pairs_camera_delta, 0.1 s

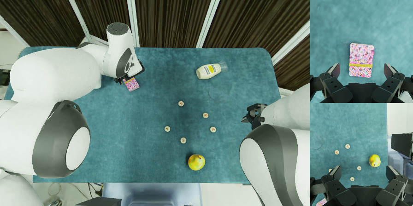R 269 98 539, -1 35 94, -11 93 -35, 85. L -124 -122 902, -1 37 93, -83 52 -22, 85. Camera 854, 1 -37 -93

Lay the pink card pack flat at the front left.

L: position x=+1 y=+1 z=+8 rotation rx=-0.6 ry=+1.2 rz=+3.2
